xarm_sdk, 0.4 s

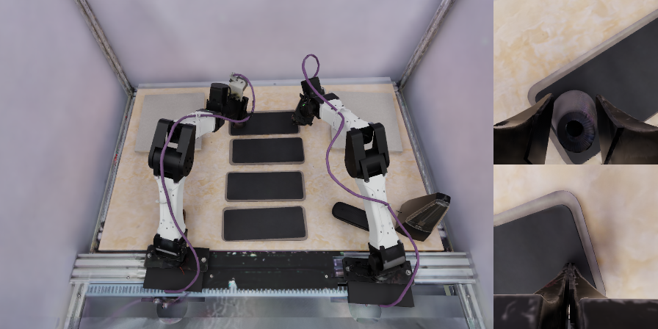R 553 -65 21, 52 22 -83, -23 -89 -38, 0. L 554 150 67, 74 -41 -54, -47 -88 3, 42. Camera -190 39 984, 48 7 -87, 7 -100 -4
right.set_servo_cartesian([553.4, -65.3, 20.8, -155.1, -24.2, -25.1])
right.set_gripper_position(0)
left.set_servo_cartesian([554.5, 149.9, 67.0, 177.2, -57.3, -25.5])
left.set_gripper_position(394)

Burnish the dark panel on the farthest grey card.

right.set_servo_cartesian([539.4, -72.0, -4.7, -158.9, -21.6, -23.3])
left.set_servo_cartesian([547.0, 169.8, 72.9, 179.2, -55.9, -26.3])
left.set_gripper_position(240)
